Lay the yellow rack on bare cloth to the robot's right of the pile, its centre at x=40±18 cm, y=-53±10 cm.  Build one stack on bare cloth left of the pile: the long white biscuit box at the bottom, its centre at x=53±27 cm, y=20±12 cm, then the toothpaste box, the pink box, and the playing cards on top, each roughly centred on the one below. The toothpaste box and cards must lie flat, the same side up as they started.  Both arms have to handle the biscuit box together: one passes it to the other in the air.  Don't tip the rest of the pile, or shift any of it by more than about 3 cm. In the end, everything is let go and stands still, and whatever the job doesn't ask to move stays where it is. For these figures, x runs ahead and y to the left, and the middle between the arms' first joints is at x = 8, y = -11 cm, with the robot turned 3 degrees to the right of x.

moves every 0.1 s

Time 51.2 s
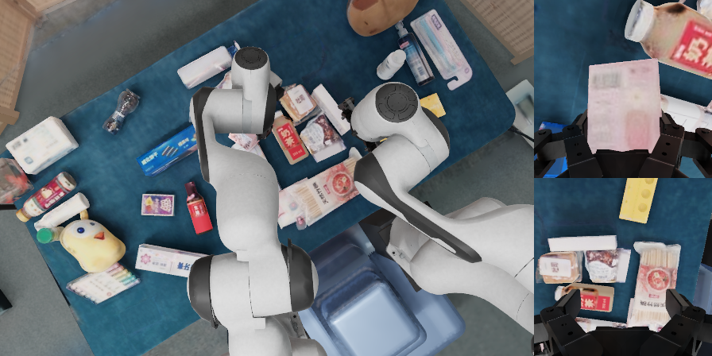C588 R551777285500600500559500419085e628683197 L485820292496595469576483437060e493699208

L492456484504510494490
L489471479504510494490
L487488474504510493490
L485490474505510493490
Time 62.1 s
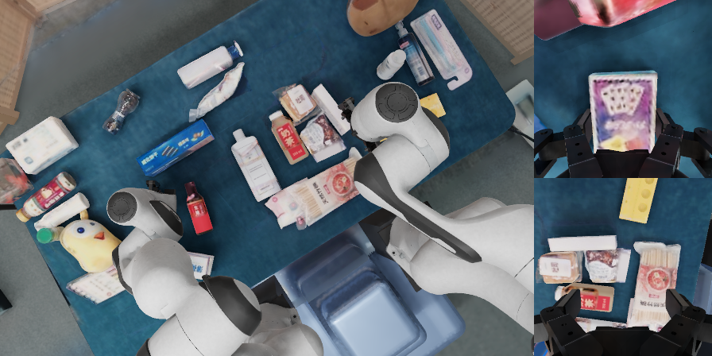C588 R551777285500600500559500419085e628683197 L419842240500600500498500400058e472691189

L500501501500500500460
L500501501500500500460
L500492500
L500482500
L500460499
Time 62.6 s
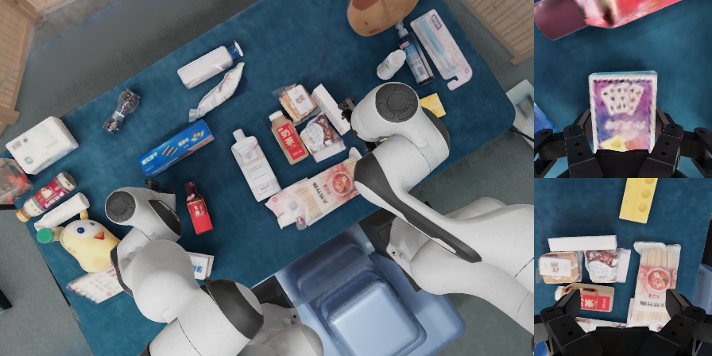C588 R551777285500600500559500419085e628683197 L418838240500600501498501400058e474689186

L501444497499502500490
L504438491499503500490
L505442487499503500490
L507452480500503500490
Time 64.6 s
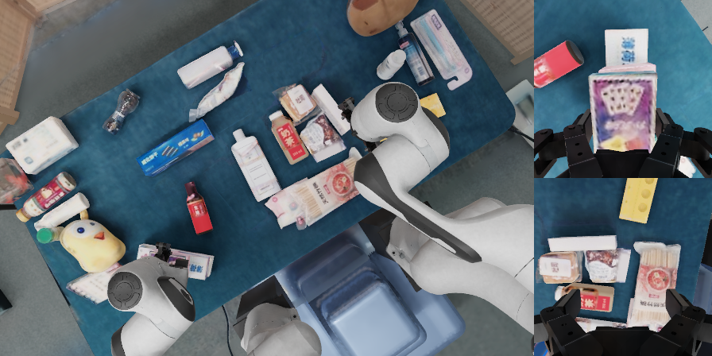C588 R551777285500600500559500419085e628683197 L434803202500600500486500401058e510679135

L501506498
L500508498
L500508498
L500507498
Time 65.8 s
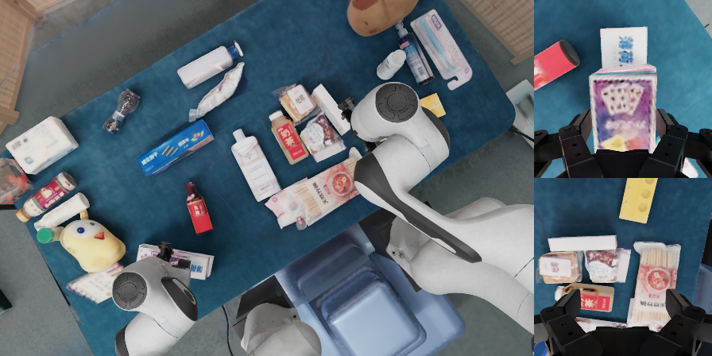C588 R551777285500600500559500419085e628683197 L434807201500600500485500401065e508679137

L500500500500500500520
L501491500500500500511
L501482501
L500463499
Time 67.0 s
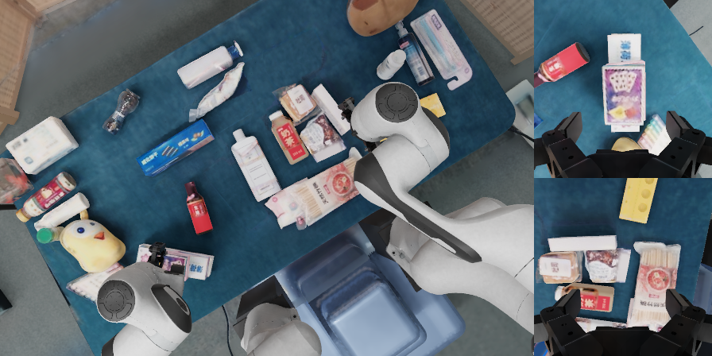C588 R551777285500600500559500419085e628683197 L434788201499600500485500401085e519683126

hold
hold
hold
hold
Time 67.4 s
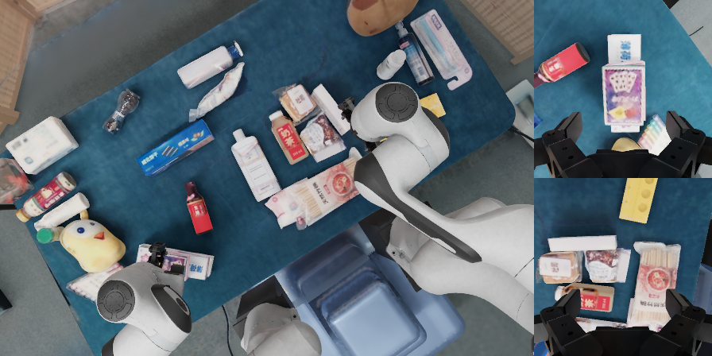C588 R551777285500600500559500419085e628683197 L434788201500600500485500401085e519683126

hold
hold
hold
hold
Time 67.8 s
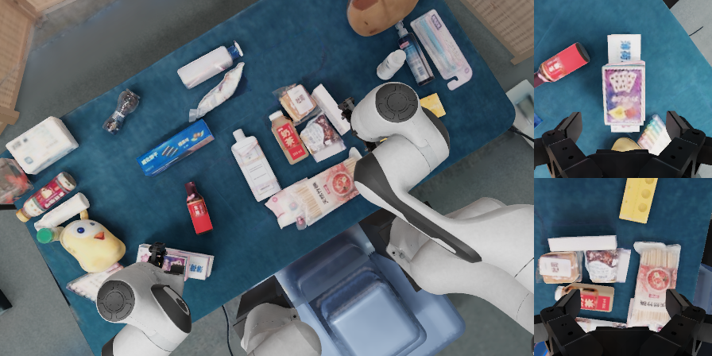C588 R551777285500600500559500419085e628683197 L434787201500600500485500401085e519683126

done
